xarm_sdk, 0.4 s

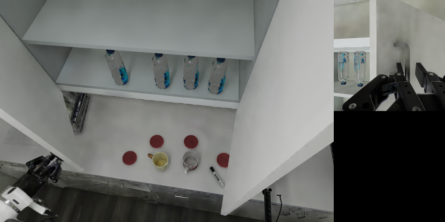R 414 474 597, 87 -37 -32, 39 92 0, 27. Camera 148 -2 1408, 49 8 -87, 4 -100 -7
arm.set_servo_cartesian([413.8, 473.8, 596.9, 179.2, 71.6, 156.2])
arm.set_gripper_position(258)

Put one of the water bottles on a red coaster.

arm.set_servo_cartesian([410.9, 469.6, 602.2, 180.7, 72.0, 157.3])
arm.set_gripper_position(253)
